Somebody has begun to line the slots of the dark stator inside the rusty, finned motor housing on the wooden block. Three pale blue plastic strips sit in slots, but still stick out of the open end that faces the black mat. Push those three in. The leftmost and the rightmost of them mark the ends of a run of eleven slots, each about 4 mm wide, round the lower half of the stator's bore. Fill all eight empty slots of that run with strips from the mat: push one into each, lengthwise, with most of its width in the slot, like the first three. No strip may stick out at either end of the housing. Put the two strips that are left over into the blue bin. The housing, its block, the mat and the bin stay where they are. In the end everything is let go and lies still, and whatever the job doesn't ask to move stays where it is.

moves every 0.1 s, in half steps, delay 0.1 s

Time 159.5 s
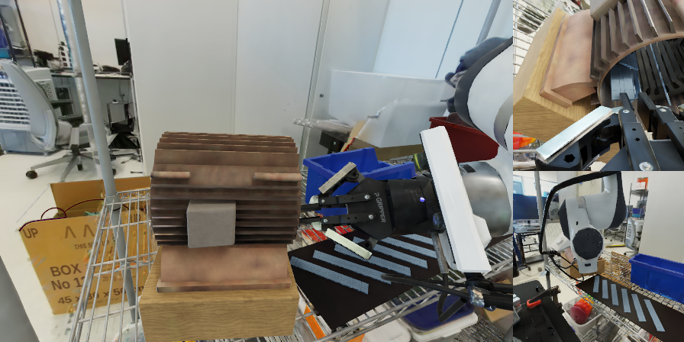C525 R519556329410535526492428569015e607428269

R462512508494506501500
R476514510496506500500
R489514511496506500500
R497514512496506500500
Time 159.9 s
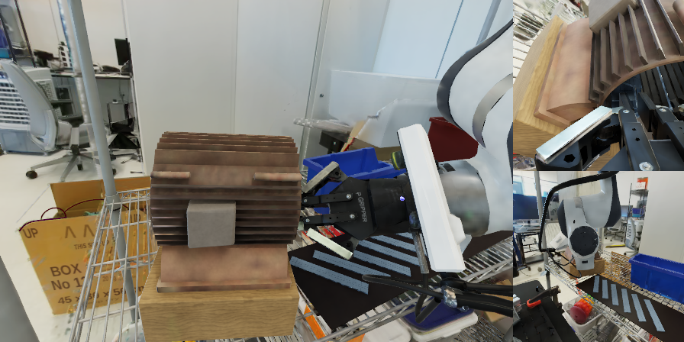C525 R514556328410535525492429570015e605429269

R522510510496506500500
R544506512496506500500
R574504514492508501521
R595504514490508502521
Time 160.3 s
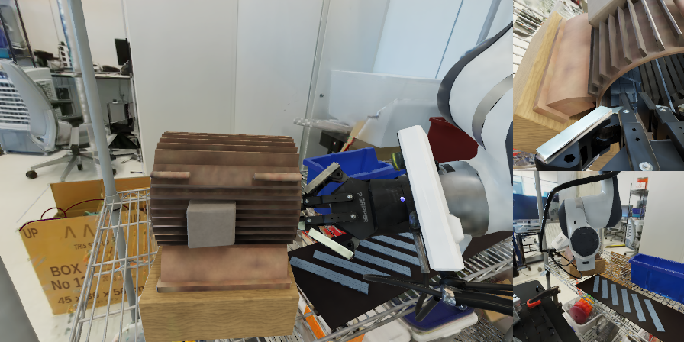C525 R516557330410535526493429570016e606429269

R604498510486508504518
R604496510483510507508
R601496511479512507500
R597498513477514508500
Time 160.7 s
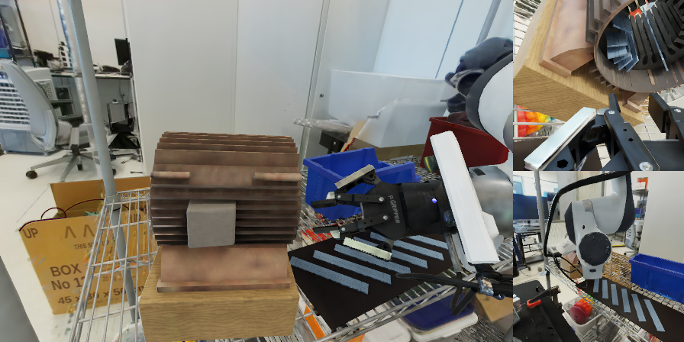C525 R530560334412537529496433574036e610429270

R570494505482510508500
R570496507480510509500
R573498508478510509500
R585502511475512508500
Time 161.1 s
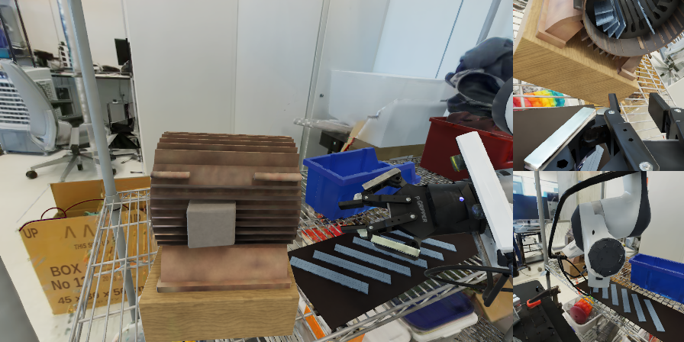C525 R542562337413539531502440580036e615429271

R569500510480510509500
R572502511480510509500
R575506512478512509500
R582512515476512510500
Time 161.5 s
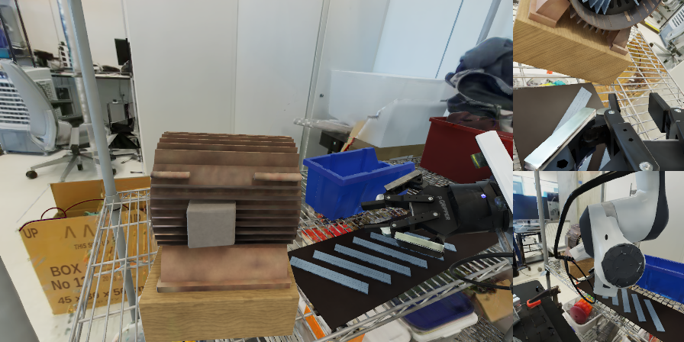C525 R554564340415540533508447585036e619429271

R566510511480510509500
R568514517480510509500
R570518520478512509500
R578524525476512510500
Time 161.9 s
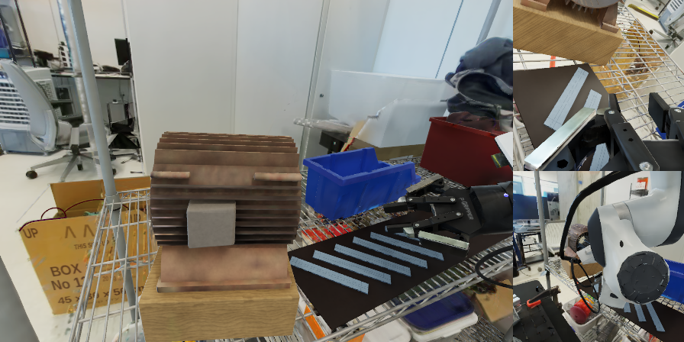C525 R565565343416542534514455588036e622429271

R561520522481510510500
R566522522481510510500
R569526523478512509500
R578530525476512510500
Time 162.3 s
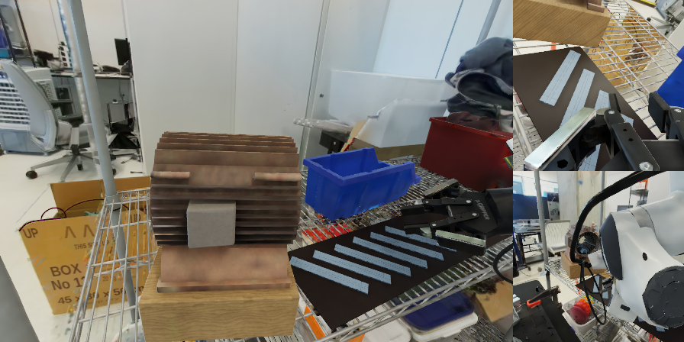C525 R576568346417544536520463591036e626431273

R561524522482510510500
R566526522481510510500
R568530521478512509500
R577534523476512510500
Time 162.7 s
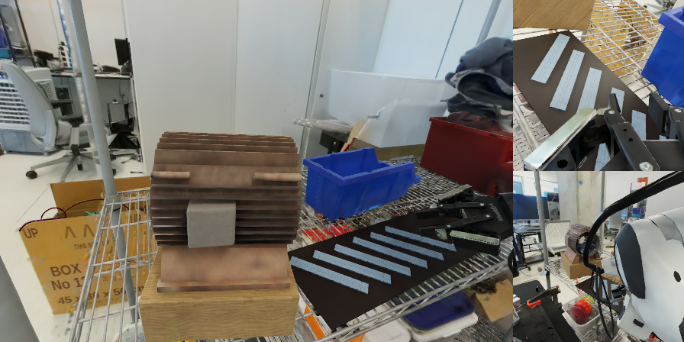C525 R587572350419546537526472592036e629434275

R561526520482510510500
R564528523481510510500
R569534523481510510500
R576538526476512510500
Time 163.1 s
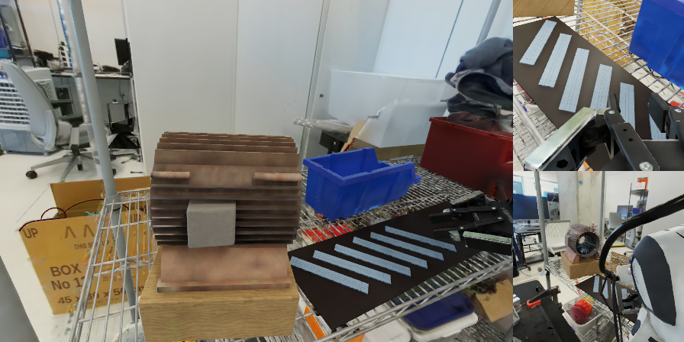C525 R597576353421547538532480592036e633438277

R561532520481508510500
R563534521481510510500
R562536519481510510500
R562536519480510509500
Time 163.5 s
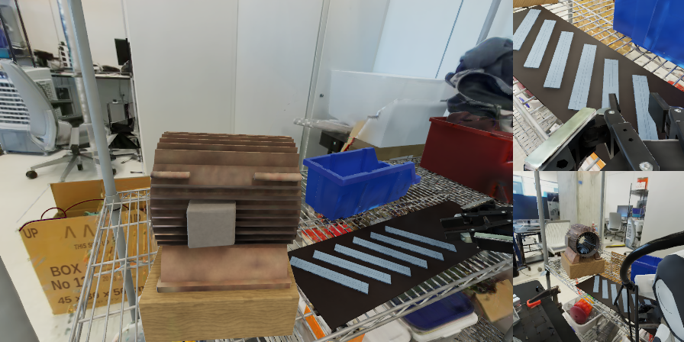C525 R607580357422549539538489592036e636442279

R546528515484506509500
R535530511486504508500
R527532508488504507500
R524532505490502507500
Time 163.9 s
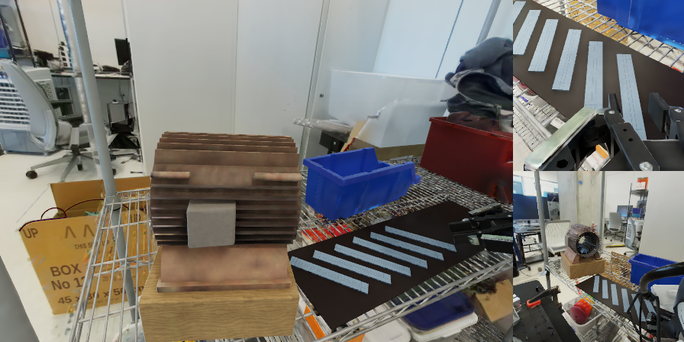C525 R615584359423551539542495590036e639446281

R519526503492502508500
R513526499494500507500
R507524497494500507500
R503524497494500507500
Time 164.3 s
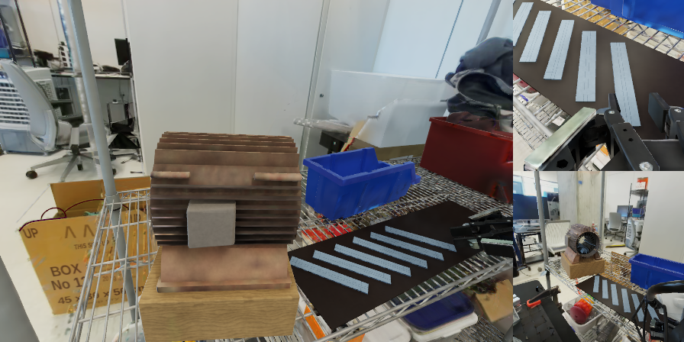C525 R618588360423551539544497590036e640450283

R500522496496498506500
R501522497496498506500
R501522497496500506500
R500518496496500506500
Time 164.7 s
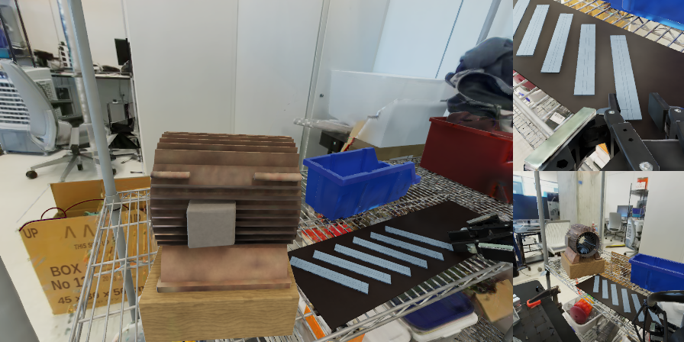C525 R618591360423551539544498590036e640452284

R500512496496500506500
R500506496498500505500
R502504495498500505500
R502504495498500505500
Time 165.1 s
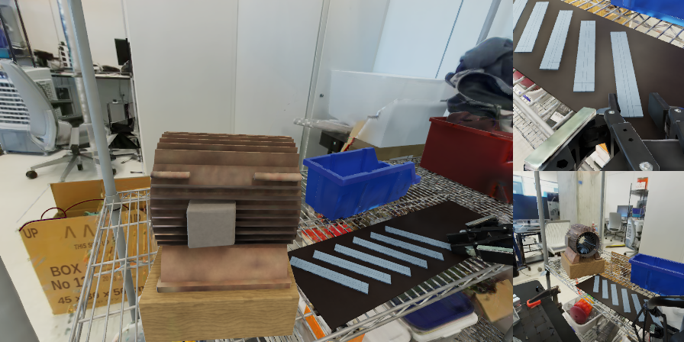C525 R618592360423551538544498590036e641453284

R502504495498500505500
R502504495
R502504495
R501504497
R501504497
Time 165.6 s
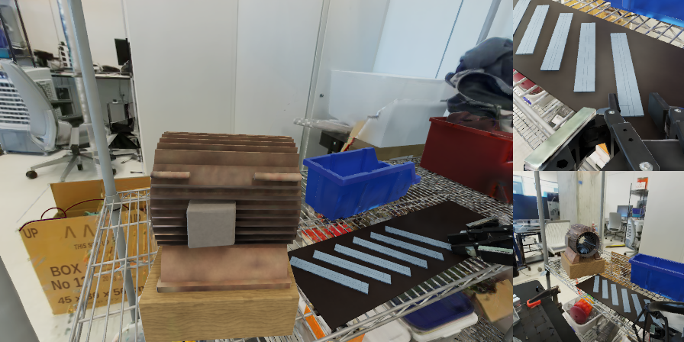C525 R618592360422549539544500590036e641454285

R501504497
R501504497
R501504497
R501504497
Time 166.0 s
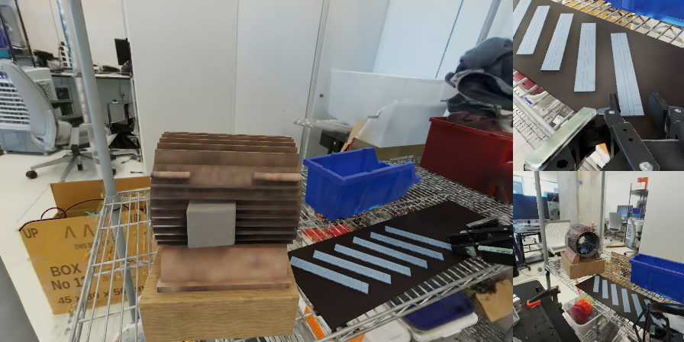C525 R618592360422549538544500590036e641454285

R501504497
R501504497
R501504497
R501504497499500498464
R501504497499500498464
R502504499499500498468
R500504500499500498478
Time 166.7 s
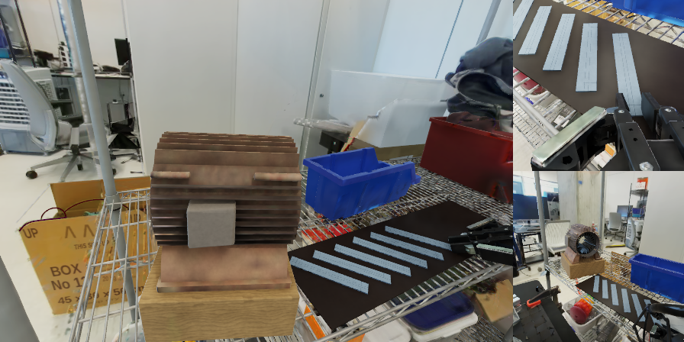C525 R618592360421549538543500590022e642454285

R500504500499500498478
R500504500499500498478
R500504500
R500504500
R500504500
R500504500
R501504502
R500504500
R501504502
R501504502
R497482497
R491460495501498497490
R459436476512490497490
R429412456520484496490
R409400445525480498490
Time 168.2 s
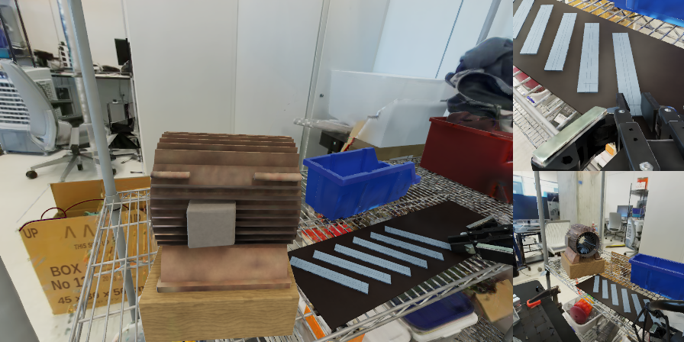C525 R616591359421550536541499591021e640453284

R403396441528480499490
R406398442530482498490
R432414457524490501490
R434418458524490501490
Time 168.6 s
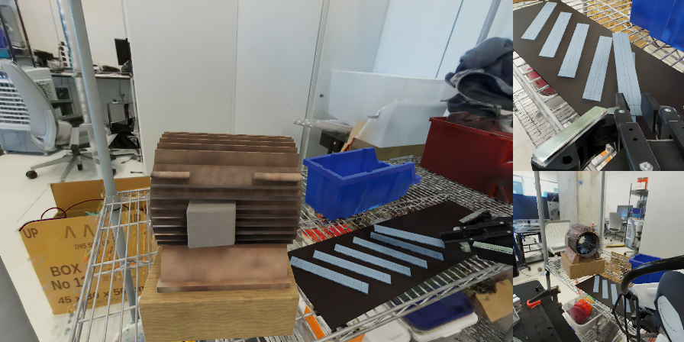C525 R605584352419549532531490594021e636445281

R434416457527490502490
R424414454529488501490
R436422462525490502490
R433420461525490502490
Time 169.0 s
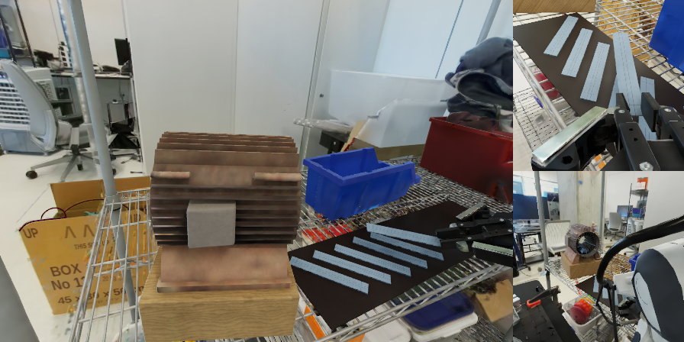C525 R595578346417546530523481595021e633439278

R431418460527488502490
R423414457529486501490
R437422464524490501490
R434420463526490500490
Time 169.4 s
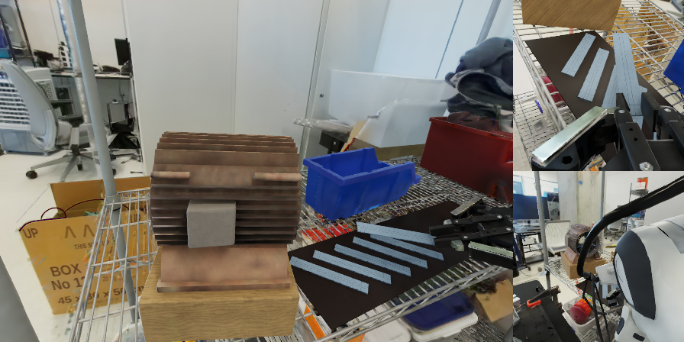C525 R586572340415544527516472595021e630434274

R431418460527490502490
R424414454529488501490
R439424463524490501490
R434426463524490501490
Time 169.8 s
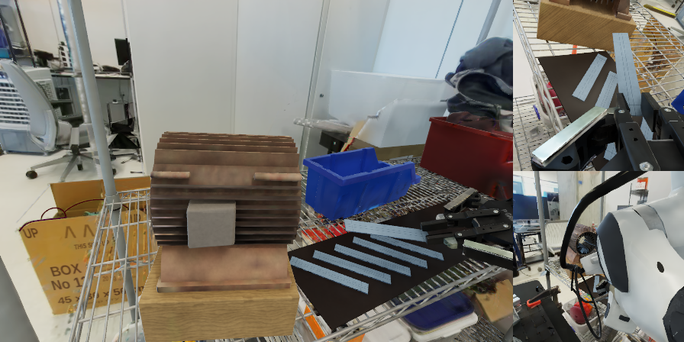C525 R577566335413543525509464593021e627429270

R433428466524490501490
R430430465524492501490
R441438469520494500490
R446446475516496502490
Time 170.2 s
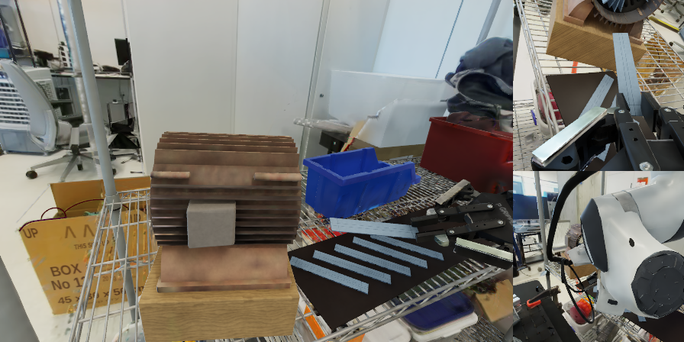C525 R568561330412542523503457590021e623425267

R454454483512500503490
R459458489512502503490
R462464492510502502490
R466464493510502502490
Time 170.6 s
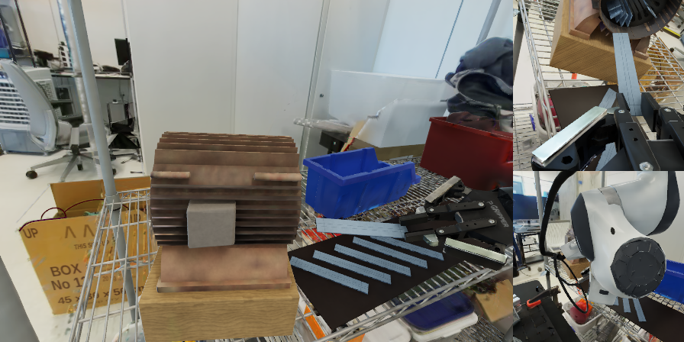C525 R561560328412541522501454589021e621423265

R471464493510502502490
R473462494510502502490
R474462496510502502490
R474462496511502504490
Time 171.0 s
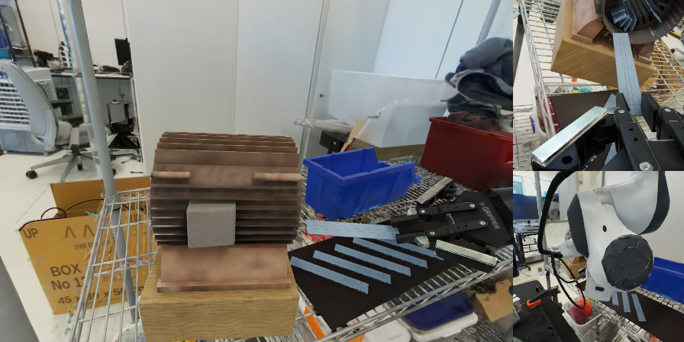C525 R558560327412542522501454589021e619423265

R479462496511502504490
R484464498508502503490
R488464498508502503490
R491464499508502503490
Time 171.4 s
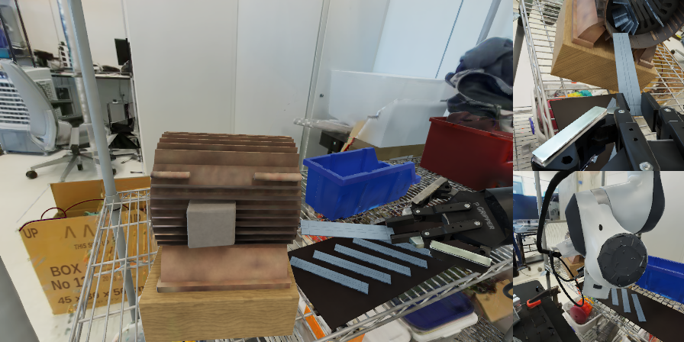C525 R556560326412542522500454589021e618423264

R492462501508504503490
R492462501508504503490
R493466499508502503490
R498474496505500502490
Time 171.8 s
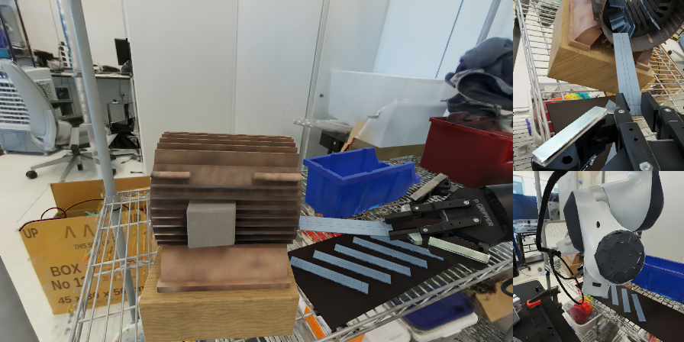C525 R555558327412541523501452588021e618422263

R501484497
R504494498
hold
R501504502
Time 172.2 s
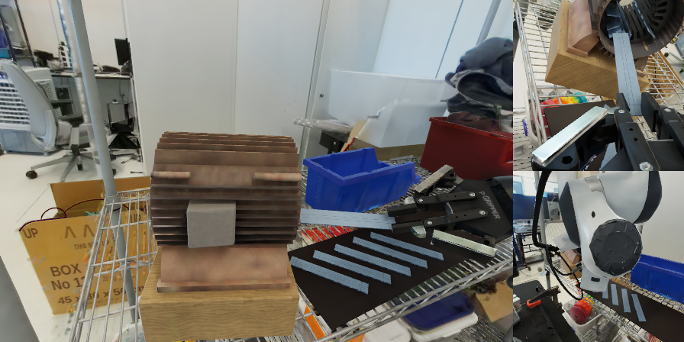C525 R555555326412541524501450587021e618420260

R499504503
R497504503
R497504503
R496506502
